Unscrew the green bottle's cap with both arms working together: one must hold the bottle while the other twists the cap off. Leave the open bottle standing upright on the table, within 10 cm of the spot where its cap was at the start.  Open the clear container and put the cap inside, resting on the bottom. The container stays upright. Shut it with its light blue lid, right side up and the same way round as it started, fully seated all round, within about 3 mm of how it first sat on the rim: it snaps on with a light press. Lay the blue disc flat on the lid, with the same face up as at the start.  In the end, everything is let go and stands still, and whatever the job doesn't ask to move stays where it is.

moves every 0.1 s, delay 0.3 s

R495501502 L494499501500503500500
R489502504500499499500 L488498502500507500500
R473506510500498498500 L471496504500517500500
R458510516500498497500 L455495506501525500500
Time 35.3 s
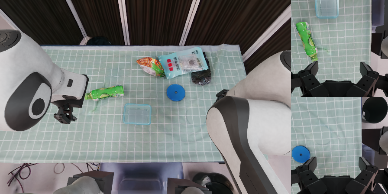C568 R565637285502600497493498400085e555550169 L440638295502600498492498400085e430551179

R437515523500497496500 L434492508501535501500
R423521529499496496500 L421490509500543501500
R415524534499495496500 L412489510500548501500
R411525537498495496500 L409489510499550501500
R410526538497496496500 L409490511498551502500
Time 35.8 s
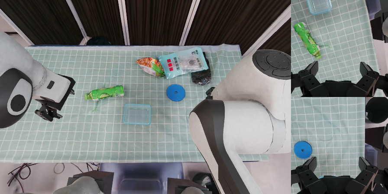C568 R554638289506600500496500400085e554550172 L427636297502600499466500406085e427551179

R410526539497496496500 L411491512497552503500
R411526539497496496500 L422492513497546503500
R413526540497495495500 L431493513496541503500
R413526541498495494500 L449495510496530503500
R412527541498495494500 L463497508495522503500
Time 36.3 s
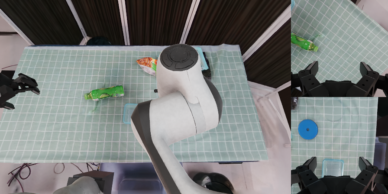C568 R523644299513599503503502400085e551545189 L393631300502600504416504445085e420551181

R411528541498495495500 L479500504495513503500
R411528540497496495500 L489501502495508503500
R412528539497496494500 L494502500496505503500
R411527539497497493500 L495502498496503503500
R410528539497497493500 L495502498496502502500
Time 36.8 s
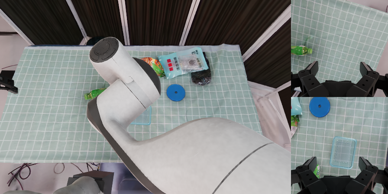C568 R492651311520598506511504401085e545545217 L378629303503600504403503475085e415549188

R410528539498497493500 L494502497496502502500
R410528541498497493500 L495502499497501502500
R411529542499497492500 L496502500
R426538539499498493500 L498501501
R440547536500498494500
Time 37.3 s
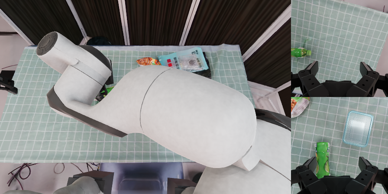C568 R460658322526596507518502402085e533559246 L377629303501600501403501477085e415549189

R469556528499500495500
R493560522499500496500
R506548516
R510533513
R505516509
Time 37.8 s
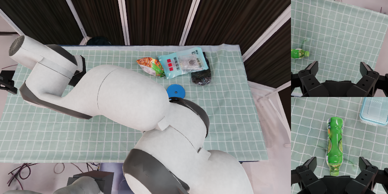C568 R437672331531595507522500402085e513583259 L376630303500600500403500478085e416548191

R501506506
R499502504
R499502504
R500502504
R499502503
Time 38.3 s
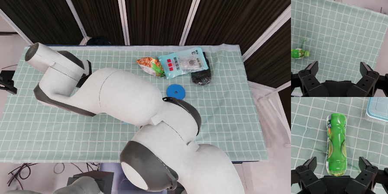C568 R439682334533594505520498402085e512590262 L376630303500600500403500477085e416548191

R499502502
R499503501
R499503500
R499503500
R499502499
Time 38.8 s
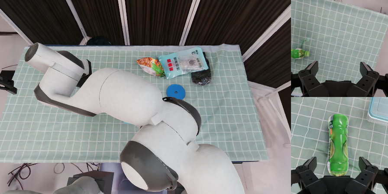C568 R440682335534594507522500402085e512590262 L376630303500600500403500477085e416548191

hold
hold
hold
hold
hold
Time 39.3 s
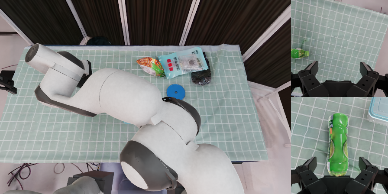C568 R439683335534594507522499402085e511590262 L376629303500600500403500477085e416548191

hold
L501502499
L501502499
R502505501 L501501499
R504510501
R509524501
R515537502
R518543501
R521545500
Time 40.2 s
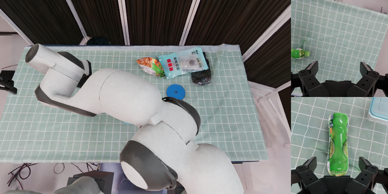C568 R439683335533594507522499402085e511590262 L376629303500600500403500478085e416548190

R520539499
R518533499
R515525499502503499500
R513520498502503500500
R511512498502503500500
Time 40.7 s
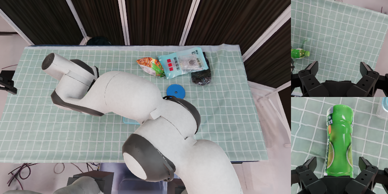C568 R443698336533594506524498403085e512595265 L376629303500600500403500478085e415548190

R509506497
R508502497
R507500498
R507499498501501499460
R507498498501501499460
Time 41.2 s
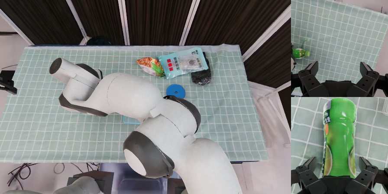C568 R445705336532594507523499403085e513596266 L376629303500600500403500478085e415548190

R505496498500500499460
R504494498500500499460
R502494499500500499460
R500493500500500500460
R499492501501500500460
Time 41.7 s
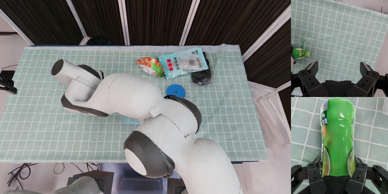C568 R447706336533594507521500402056e513596266 L376629303500600500403500478085e415548190

R499493501500500500460
R499495501
R499497500
hold
hold
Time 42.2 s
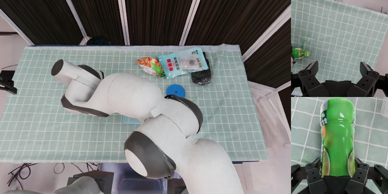C568 R447705336533594507521500402053e514595266 L376629303500600500403500478085e415548190

hold
hold
hold
hold
hold
R498501500
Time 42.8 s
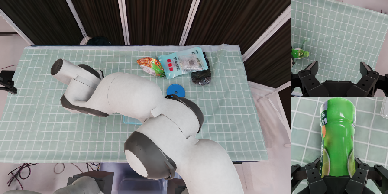C568 R448704336533594507521500402053e514594266 L376629303500600500403500478085e415548190

R498501500
R498496500
R498490500
R499475501
R499459501
R496441502500499505490
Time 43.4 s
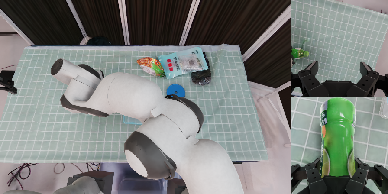C568 R448704336534594507521500402053e514594266 L376629303500600500403500478085e415548190

R493429503499499509490
R487437505496499521490 L504501504500502500475
R485450506493499531490 L507501507500503500475
R484469508491498540490 L519501518500506500477
R484483510491499544490 L529502529500509500493
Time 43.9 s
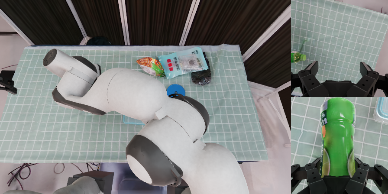C568 R445690337528596506521500402053e517588264 L376629303500600500403500478084e415548190

R483490510491499545490 L540502541500513500500
R480491508491500545490 L547504550500515499500
R475488507491500546490 L550505556499515499500
R469486509491500548490 L550504560499515498500
R465485512491501549490 L548504561499516498500
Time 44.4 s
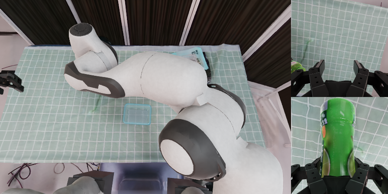C568 R437677340479598493523498403053e533580268 L385629308499600500401499487060e415548193

R464484516490502550490 L547503562499517498500
R465483519490503549490 L546503562499517498500
R466482521490504548490 L547503563499517498500
R472482523492505540490 L544503560500516499500
R477482525493506532490 L542503557500515499500
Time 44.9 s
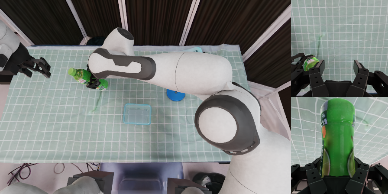C568 R429674340437575480527498404053e550587276 L402630323499600500400499503060e416545205

R484484524495506521490 L532503547500511499500
R489483521497506514490 L523503538500509498500
R493483518499505509490 L513502527500506497500
R495482516499504507490 L506500519500504497500
R496483515500504506490 L504499514501503497500
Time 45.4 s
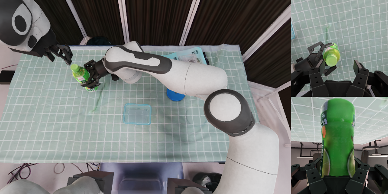C568 R421673342413541474528499404053e560610284 L420631341497600499402498522060e425543222

R497485514499504506490 L503499512501502496500
R498489512499504505490 L504499511501502496500
R499494508499503504490 L504500510501502496500
R500499504500502503490 L502501510
L500502508
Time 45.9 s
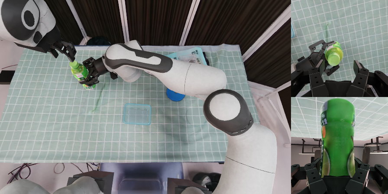C568 R420669344411537475526499404053e560612285 L421631344497600499403497525060e427544226

R500502499 L499502506
R499500498 L499502504
R499499498
R499498498
hold
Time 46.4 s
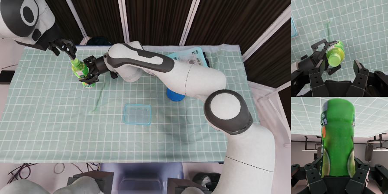C568 R420669346409533477524500403053e561614285 L422631346500600500404500526060e428544228

L500499498
R501502499 L500499498
R501502499 L501499498
R501502499 L501499498
R501502499 L501499498
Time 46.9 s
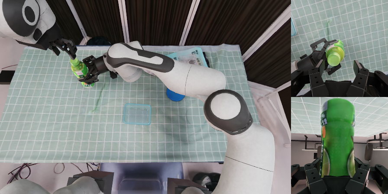C568 R419668346408533477524500403053e561614285 L422631347500600500403500526060e428544229

R501502499 L501499498
R501502499 L501499498
R501507499 L502504498
R501512499 L503508499
R501522499 L505521499
R500529499 L507533499
R498530499 L509543498
R496528500 L509549499
R495522501 L509550500
R494518503 L509549502
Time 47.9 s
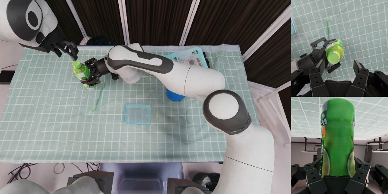C568 R421673346409535477524500403053e561615285 L422634347501600501403500526060e428544229

R494515504 L507542502
R494514505 L505536502
R494510506 L503528502
R494507507e490508501 L502523501
R494505507e490506501 L502516501
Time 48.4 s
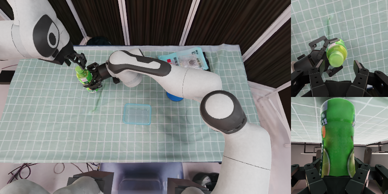C568 R421681344410536477525500403053e560618285 L425651347501600501403501526060e431545234

R494503507 L502511501
R494501506 L502508501499501501460
R495501505 L502506501499501501460
R495501504 L501506501499501501460
R497501502 L501506501499500501460
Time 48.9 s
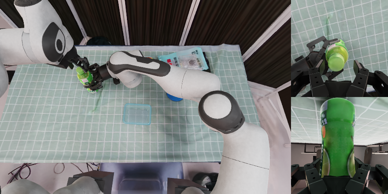C568 R421683345409536477524500403053e559619285 L425656347500600501403500526059e433546237

R499501501 L499505500499500501468
L499505499499500501468
L499505499499495501468
L499505499499491501490
L499504499499477501490
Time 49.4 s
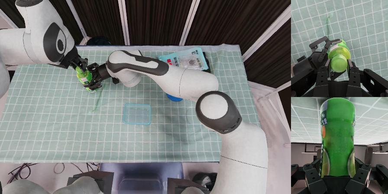C568 R420683346409535477524500403053e557619285 L426656347501600501403500526032e433546237

L499504499499464500490
L499503499499449500490
L499503498499439500490
Re498496500 L499502498499434500490
Re498495500 L499502498499432500490
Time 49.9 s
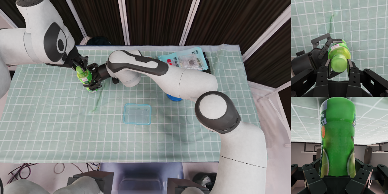C568 R420683346409535477525501403052e557620285 L426657347500600501400500505032e433546237

L499501497499431500490
L499500497498431500490
L499499497498431500490
L499499497498431500490
L499498496498430500490
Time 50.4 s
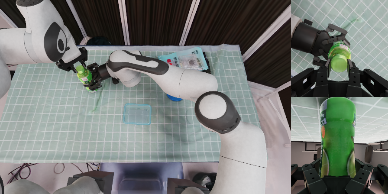C568 R420683346408533477524500403052e557620285 L426656348500600501423501436032e434546238

L499499496499430500490
L499500495499430500490
L499500495499430500490
R501500498 L499500495499431500490
L499499496499431500490
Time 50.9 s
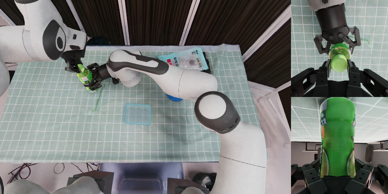C568 R420683346408533478523499403052e557620285 L426655348500600501509501400032e433546237

L500488496499446500490
L500478497499461501490
L500472497500478501490
R501501498 L500467497500488501490
R500501497 L499470497500494501490
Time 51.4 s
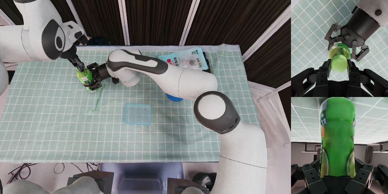C568 R420683346409534478524500403052e556619285 L426655348501600500575500434032e433546237

R499501497 L498474496501496501490
R499501497 L497480495500497501490
R499501497 L497483493500497502490
R499501497 L497485493
R499500497 L498484493
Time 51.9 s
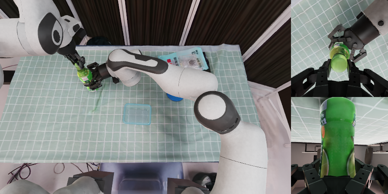C568 R420683346409535478524501403052e556618285 L427650349501600500585499448032e433546236

R499500497 L498485494
R499500497 L499488496
R500500498 L499494497
hold
L500504499
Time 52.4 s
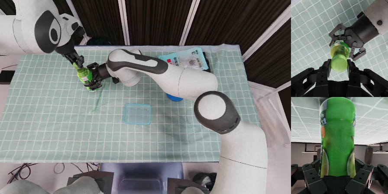C568 R420683346409535477524501403052e556618285 L426647347500600500587500450032e432545235

L500506500
L500506500
L500505501
L500503502
L500502503
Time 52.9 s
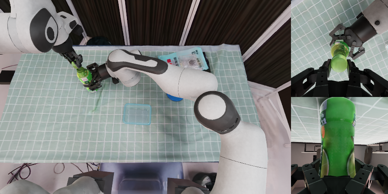C568 R420683346409535477525500403052e556618285 L426645347500600500587500450032e431545233

L500502503
L500501504
L500501504
L500500503
L500500503
L500499502
hold
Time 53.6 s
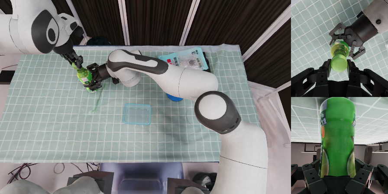C568 R420683345409535477525500403052e557618285 L426647346500600500587500450032e431545233

hold
hold
R499500501500500500533
R499500501500500500533
R499500501500500500533 L504500497500502498490
R499501501500500500526 L507500493501504497490
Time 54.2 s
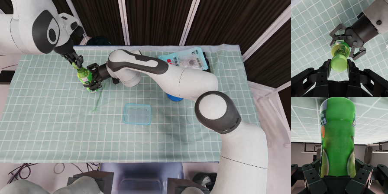C568 R420683345409534477525500403052e557618285 L426647347499600500587500450032e431545233

R499502500500500499515 L518499482502510494490
R499503500 L528499471504515491490
R504502501 L543498453506523486490
R510500502 L555496439508528482490
R526493506 L561506430510532478490
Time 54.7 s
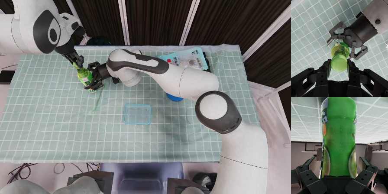C568 R420682346409534477524500403085e557618285 L427647346500600500585500447032e431545232

R541487510 L564516426511535475490
R559482509498500499460 L556537433511535475490
R570479505496501498460 L548555440510534476490
R580485485485505497460 L539568451509532477490
R584491467474510495460 L533575458509531479490
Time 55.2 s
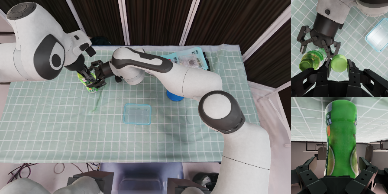C568 R425681349408532478523499403084e562617285 L445650331518598506559494420032e423543219

R585499450466513495471e574450468 L530577465509529482490
R586504441461515494484e572448460 L526578470509528485490
R587508438459516493500 L522571476508525489490
R588512439458517491500 L517566481508523492490e608511559
R589513440458518490500 L512553486506519495490e603514548
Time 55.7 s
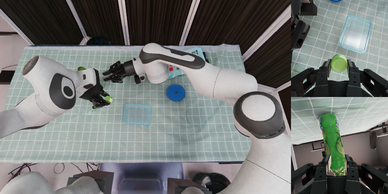C568 R452675347405523480513474404028e584611279 L459673314548588504521493402032e419545222

R588514441457518490500 L506541494504514498490e588517538
R588514441457518490500 L502526501502508500490
R587514441457517490500 L502513503502504499490
R588514441456517491500e509429436 L505504503502501497490
R588514441456517491500e496425437 L506499501502500495490
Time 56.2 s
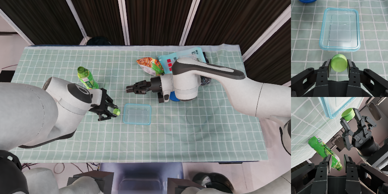C568 R483675329402516490495428431026e608599262 L465692307556583497497499400032e442547238

R582520445458515491500 L506498499501499495490
R575525448460514490500 L506498499501499495490
R546537462471510491500 L504499498501499496490
R520546475482506492500 L503499498
R501543486490503494500 L501500497
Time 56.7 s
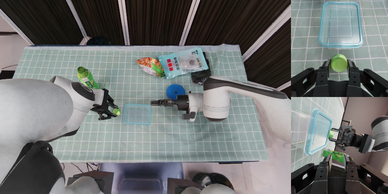C568 R513678312401516503484403480026e618584241 L465694308555584496494499400032e450549241

R492539494494501495500 L501501497
R492528499497501496500 L501501497
R496520502498501497500 L501500498
R501514505
R505512506500502498500
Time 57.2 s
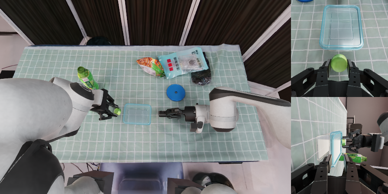C568 R520688303403522504478402500026e617580238 L466694308557582497495500400032e449549241

R506512507500503498500
R506512506500502498500
R504511505e496501507
R501508503
R499504502
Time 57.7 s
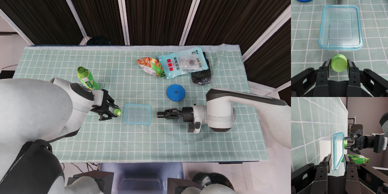C568 R519690303403523504477403501026e617581240 L466694307557582497495500400032e449549241

hold
hold
hold
R502499499
R501499499
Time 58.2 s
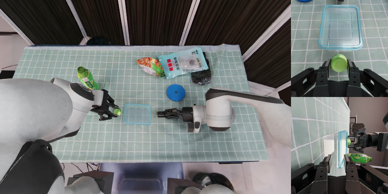C568 R519693304403524505476403501026e616582242 L466694307557582497495500400032e449549241

R501499499
R501499499
R501499499
R501499499
R501499499
R497499499 L500506499
R494499499 L501510498
R487499499 L505518498
R480500499 L507526498
R476501498 L508526498
R474503497 L508523499498501502490
R476504497 L505518501498501502490
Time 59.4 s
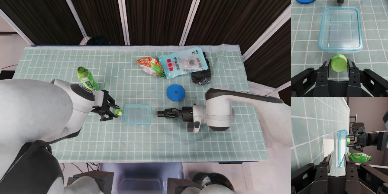C568 R519693305403524506476403501026e616582243 L467695307559581499496501400032e450549241

R479504498 L502512504
R485503498 L501508507
R490502498 L500507507
R493501499 L500507507
R494501499 L500507506
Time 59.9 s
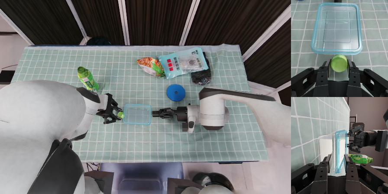C568 R512693305403524506476403501026e615584245 L470699305558582498496500400032e455551243

R495501499 L499508505
R496501499 L498508503
R497501499500499500474 L497507501
R498500499500500500474 L498504500
R500500500500500500475
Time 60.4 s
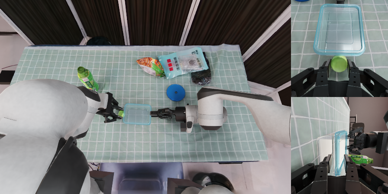C568 R511694305403524505476403501026e615585246 L470700307558581498496500400032e457552244

R501500500500500500489
R501500500500500500490 L501497500
R501500500500500500490 L501497500
L502497500
L502497500
